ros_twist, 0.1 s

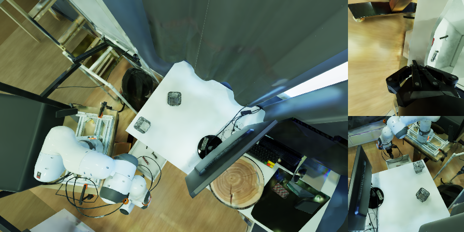R 327 -203 -197, 13 48 -87, 22 84 49, 0. Camera 543 128 1143, -2 16 -99, 99 13 0

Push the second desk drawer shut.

twist: {linear: {x: 0.057, y: 0.117, z: -0.001}, angular: {x: 0.20, y: -0.04, z: -0.03}}
gripper: {position: 0.000}
